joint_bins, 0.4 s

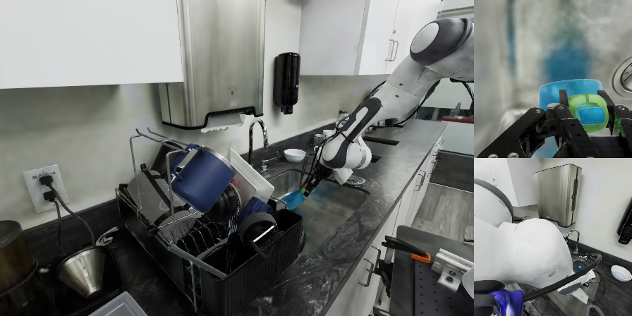R joints -65 55 22 -112 -17 178 -35, 521 -394 -37, 38 -2 -92, 6 100 1, 35. Camera 241 564 472, 54 -77 -34, -82 -57 -1

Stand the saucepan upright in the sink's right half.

146 128 109 132 130 112 135 1
